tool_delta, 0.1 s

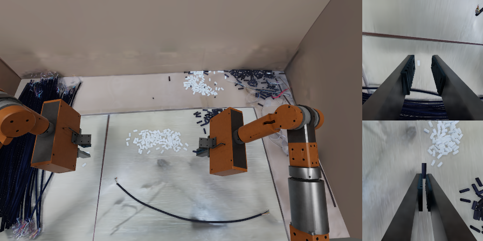R 95 561 162, -41 91 2, 7 1 100, 4. L -258 559 163, 13 99 1, 14 -1 -99, 24. Camera 615, 5 90 43, 100 -5 0

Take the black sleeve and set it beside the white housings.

R510497504501503499496 L512504496500505501499
